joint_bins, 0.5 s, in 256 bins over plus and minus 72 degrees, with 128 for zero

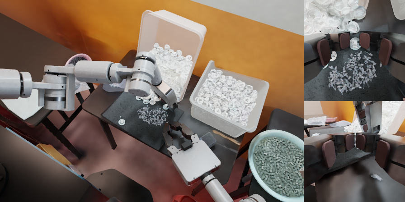R joints -18 60 -61 -87 95 -58 -15, 480 -115 63, 54 81 -23, 83 -56 -3, 12. L joints -140 -115 158 -61 -24 90 -54, 600 -54 25, 30 -9 -95, -35 -94 -2, 19. Camera 75 -252 932, 47 26 -85, 49 -87 0

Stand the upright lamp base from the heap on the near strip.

128 128 128 128 128 128 128 29 126 128 128 127 126 130 127 46
